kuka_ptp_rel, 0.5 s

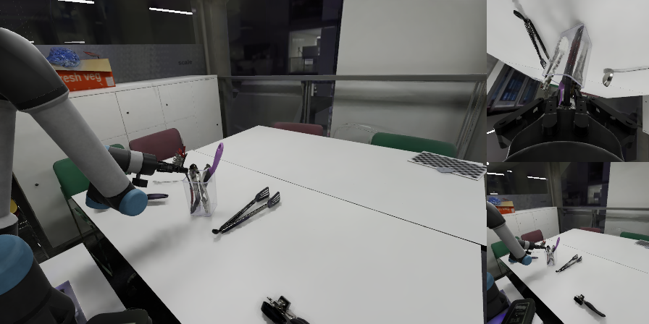R joints -169 -67 140 -223 -111 174, 514 146 207, 86 -19 -47, 7 96 -27, 30. Camera 107 -584 587, 65 63 -41, 68 -73 -6

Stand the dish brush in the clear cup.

PTP_REL {A1 -14.05, A2 -14.01, A3 8.28, A4 15.74, A5 12.47, A6 -19.87}
GRIP(80.9)
